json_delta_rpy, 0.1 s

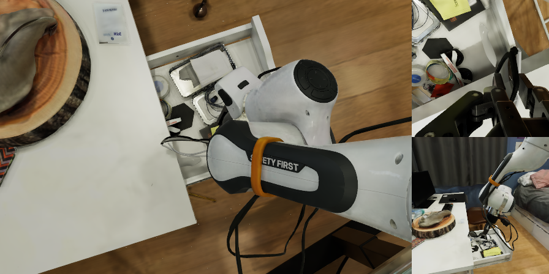R 484 236 72, 4 41 -91, -80 56 22, 22. Camera 426 294 1004, 9 -5 -99, -51 -86 0

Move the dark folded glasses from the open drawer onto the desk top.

{"arm": {"position": {"x": 3.3, "y": 10.3, "z": -0.1}, "grip": 0.00}}
